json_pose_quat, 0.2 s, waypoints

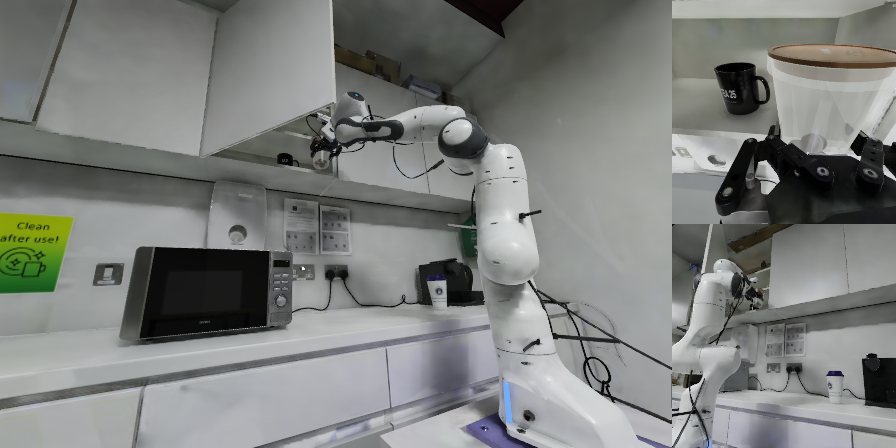R 581 262 725, 96 8 -26, 9 -100 0, 82. Camera -367 600 134, 89 -38 25, -39 -92 -3
{"arm": {"position": [0.581, 0.262, 0.725], "rotation": [0.026, -0.793, -0.036, -0.607], "gripper": 0.082}}

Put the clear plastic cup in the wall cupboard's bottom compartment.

{"arm": {"position": [0.630, 0.273, 0.737], "rotation": [0.028, -0.784, -0.035, -0.620], "gripper": 0.041}}
